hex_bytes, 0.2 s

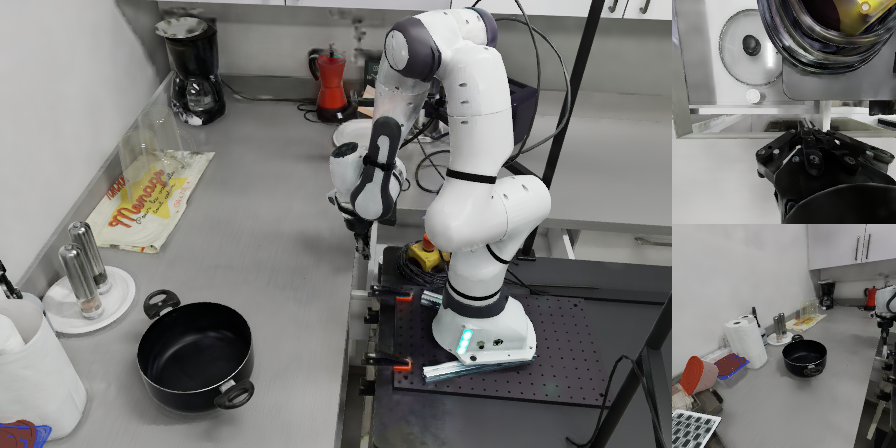R 83 1081 1156, 19 98 -3, -11 -1 -99, 0. Camera 1108, 0 64 77, 100 0 0

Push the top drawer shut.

801946803800800800FF0
